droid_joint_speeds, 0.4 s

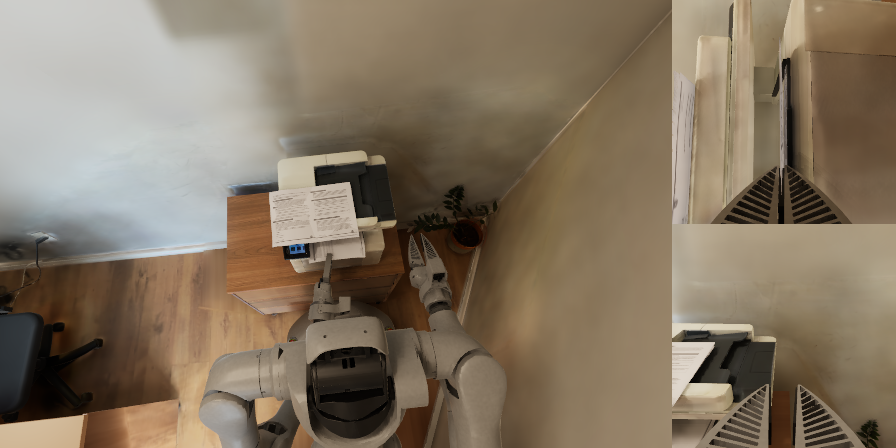R joints -127 3 9 -163 5 -17 6, 340 -259 423, 93 0 -37, 1 -100 1, 22. L joints 91 3 26 -94 95 16 29, 372 19 218, 97 -20 -13, -13 0 -99, 1. Camera -5 8 1465, 38 -2 -93, -10 -100 -2

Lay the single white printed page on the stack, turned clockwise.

[0.16, 0.12, 0.68, -0.09, 1.02, -0.57, 0.45, 0.62, 0.17, 0.08, 0.01, 0.28, 0.01, 0.05, 0.76, 1.00]
